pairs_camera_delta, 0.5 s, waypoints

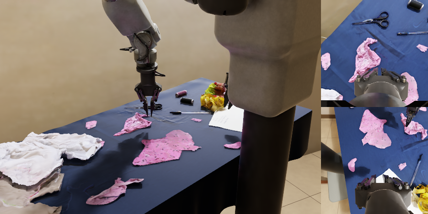R 234 -6 1393, -33 93 18, -50 -34 80, 23. L -39 26 1409, 3 88 48, 100 -1 -3, 12. Camera 625, 0 -92 -39

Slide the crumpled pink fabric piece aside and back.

R: position x=+0 y=+0 z=+0 rotation rx=+0.0 ry=-0.1 rz=+0.0 grip=-1 | L: position x=-41 y=+5 z=+26 rotation rx=-0.1 ry=+2.0 rz=+2.2 grip=-1
